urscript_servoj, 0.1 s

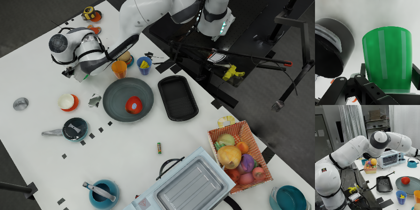R joints 5 67 -43 -65 20 117 56, 667 -344 94, -19 -32 -93, 97 8 -23, 66. Camera 968 416 1081, -35 -29 -89, -63 77 0
servoj([0.0828, 1.1671, -0.7565, -1.1277, 0.3522, 2.0491, 0.9821])
rq_move(58)

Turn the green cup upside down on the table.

servoj([0.0595, 1.2159, -0.7580, -1.0618, 0.3526, 2.0146, 1.0063])
rq_move(59)
